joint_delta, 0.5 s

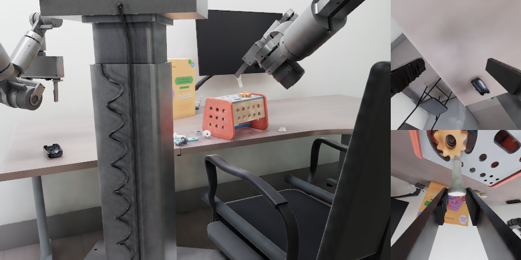R joints 147 -94 -49 -67 -3 103 90, 660 -212 251, 26 61 -75, -96 25 -14, 26. L joints 56 72 -87 -105 -13 142 -21, 411 549 170, -2 2 -100, 4 -100 -2, 96. Camera -810 -273 369, 96 16 -24, 17 -99 -1

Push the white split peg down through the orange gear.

R513525558566496470551474
